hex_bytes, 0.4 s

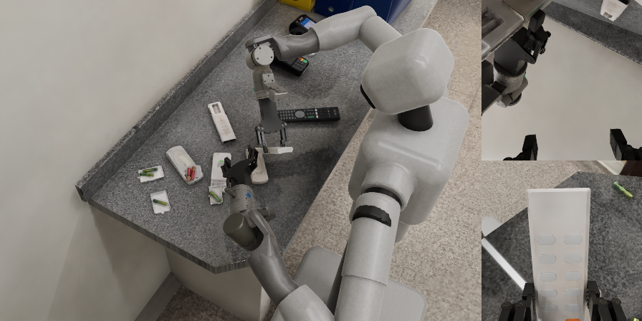R 96 1051 910, 15 61 -78, -95 -11 -28, 45. L -2 976 818, -4 17 99, -81 57 -13, 66. Camera 1169, 0 77 63, 100 0 0

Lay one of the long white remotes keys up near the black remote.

73572E7B78EF64D6979198B783DAAE6F28BC70A14F
